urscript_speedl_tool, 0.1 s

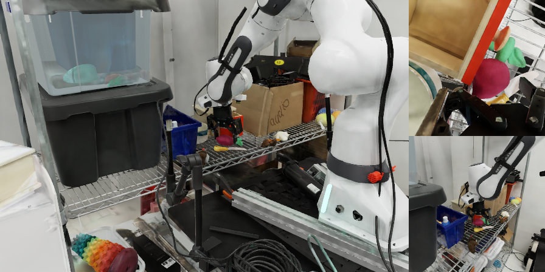R 82 545 1332, 13 99 11, 83 -4 -55, 84. Camera 569, 0 37 93, 100 1 0

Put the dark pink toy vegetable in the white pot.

speedl(in_tool([0.001, 0.000, 0.011, 0.00, 0.00, 0.00]), a=5)
rq_move(12)
